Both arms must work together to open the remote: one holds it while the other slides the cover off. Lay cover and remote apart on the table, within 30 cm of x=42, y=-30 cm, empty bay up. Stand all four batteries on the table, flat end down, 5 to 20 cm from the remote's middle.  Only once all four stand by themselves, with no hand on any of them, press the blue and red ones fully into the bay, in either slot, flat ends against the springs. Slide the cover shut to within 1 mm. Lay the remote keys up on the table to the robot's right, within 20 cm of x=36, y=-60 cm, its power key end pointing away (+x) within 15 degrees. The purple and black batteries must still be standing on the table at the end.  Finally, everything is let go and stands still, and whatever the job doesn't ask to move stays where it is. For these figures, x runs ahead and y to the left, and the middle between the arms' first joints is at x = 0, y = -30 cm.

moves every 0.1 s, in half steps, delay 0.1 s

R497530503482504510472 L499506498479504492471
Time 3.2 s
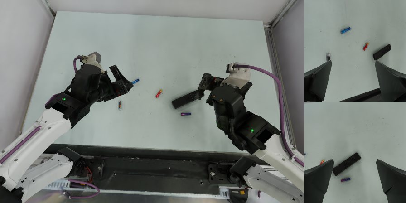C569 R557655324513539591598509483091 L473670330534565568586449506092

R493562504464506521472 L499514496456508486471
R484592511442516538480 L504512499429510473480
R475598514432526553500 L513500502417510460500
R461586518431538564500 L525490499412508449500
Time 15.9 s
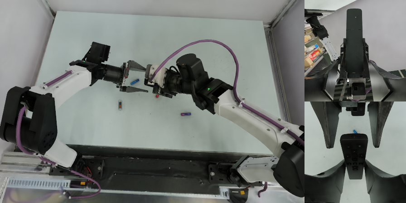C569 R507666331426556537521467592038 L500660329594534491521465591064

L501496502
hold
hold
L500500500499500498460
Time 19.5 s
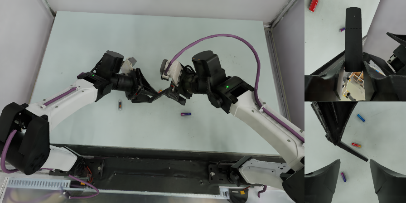C569 R520663325431563535532484593063 L505673319582557511556418509038

R553514503437562504500 L516528518618524526490
R559532501426572503500 L518528520620524525490
R555554496420578499500 L519522523619520523490
R552570493417582495500 L521514527621518522490
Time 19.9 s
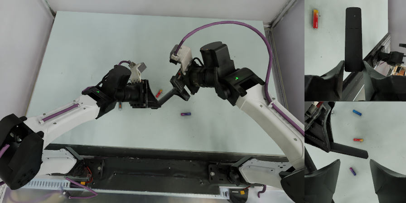C569 R526660326437569536558510581063 L508680315578558526563433461038

R548572492419586495500 L519512528617514522490
R543570496423590494500 L517508528613512523490
R537570499429594492500 L511506530600508522490
R532570501432596489500 L505506532590504521490
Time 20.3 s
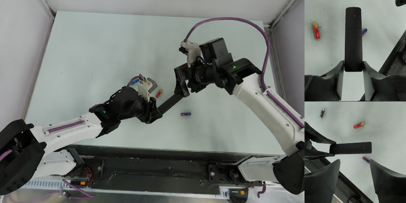C569 R531667325450581531583534544063 L510688310575553539561467428038

R525574501435598486500 L499508534573500520490
R521576502437600485500 L495514531558498520490
R513582502442602482500 L493524531538496516490
R507584502444604479500 L492528529524494512490
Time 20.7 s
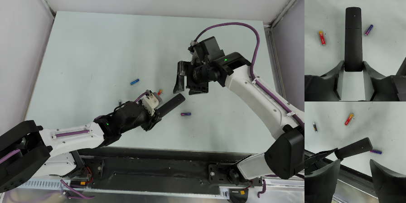C569 R531674325465591524593537493063 L509691310573549549559493419038

R498586501450602477500 L488534524514494511490
R492586500455600476500 L489538518507494510490
R486582496462590476500 L487536514505494511490
R487576498467582474500 L489534514505494509490
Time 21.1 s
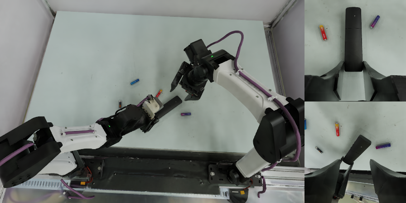C569 R528684326480597514580525445063 L507698310569553549559498419038

R494566500474566476500 L492522517506494507490
R498558501481554477500 L497510518507494502490
R507546496486536481500 L501502518508494500490
R513536494490522482500 L502498520508494500490
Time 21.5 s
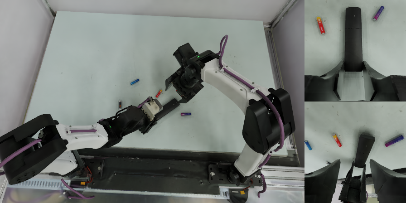C569 R524689328487599510562516423063 L505700309568556548559498419038

R518530490493510483500 L502498520508494500490
R520530490493504483500 L502500520508494500490
R519530488493502483500 L503498518508494500490
R519530488493500483500 L502496514506496498490
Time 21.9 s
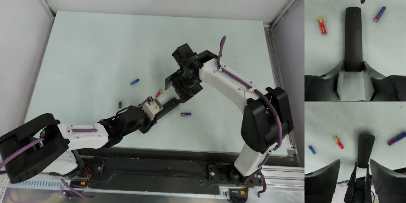C569 R525690329489599510558515420063 L505701310567555550560500420038

R517526487494500485500 L503494510
R512518490495498489500 L504494505
R507510494498500494500
R503504497
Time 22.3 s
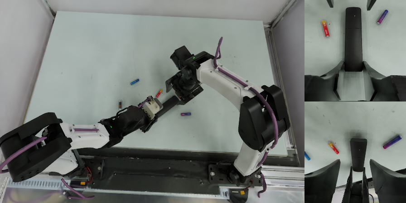C569 R526693327495600507559509420063 L506700312567553552561501421038

hold
hold
hold
R499514496496498499490
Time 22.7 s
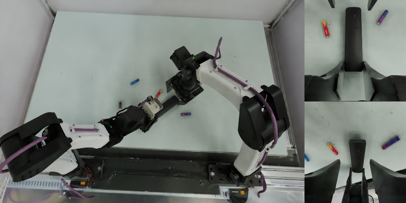C569 R527693327495600508559509420063 L506700312567553552561501421038

R498526494493498498490
R498528494493498498493
R498530494493498498500
R497524497493498498500
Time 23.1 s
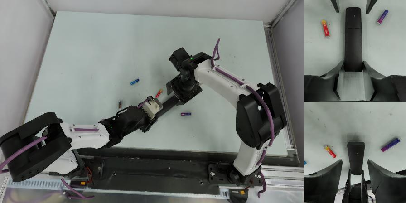C569 R527696327497600505559505420054 L506700312567553552561501421038

R498522499
R498524501495498497500
R497520503496498499500
R495518504496498499500
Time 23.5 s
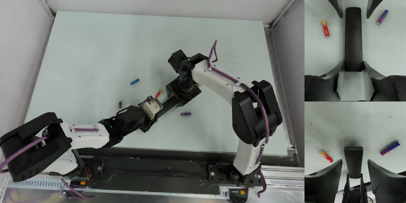C569 R527700326499600501559501419054 L506700312567553552561501421038

R495514506
R493506506
R494498508
R492496509
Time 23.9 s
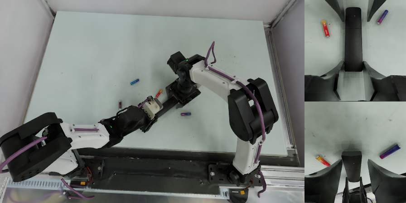C569 R527702325500600499559499419054 L506700312567553552561501421038

R492496509
R492496509
R493496506
R495498506
R497500503
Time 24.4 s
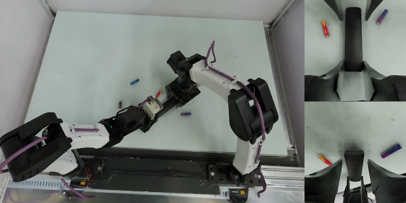C569 R527702326500600500559500419054 L506700311567553552561501421038

R497500503
hold
hold
hold
R499500498500500500460
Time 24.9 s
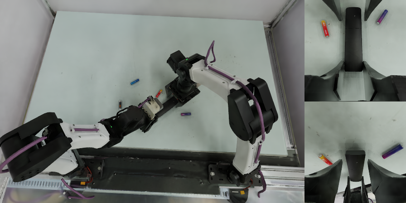C569 R527702327500600500560500420054 L506700311567553552561501421038

R499500498500500500460
R500500500500500500460
R500500500500502500464
R500500500500502500464
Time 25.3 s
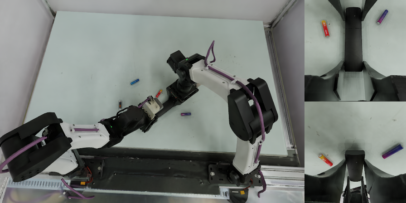C569 R527702327499600500560500420037 L506700312567553552561501421038

R500500500500502500464
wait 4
R506500505
R514500511
R519500513
R519500513
R522500517
R525500520
R530500523
R532500524
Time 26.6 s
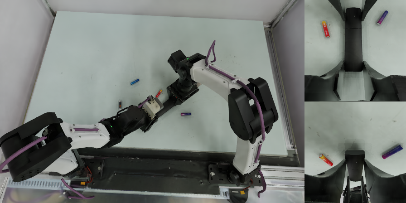C569 R527702327498600499560501420037 L506700312567553553561501421038

R532500522 L497504497
R532500522 L497504497
R531502520 L495506497
R529502521503500495490 L495506497
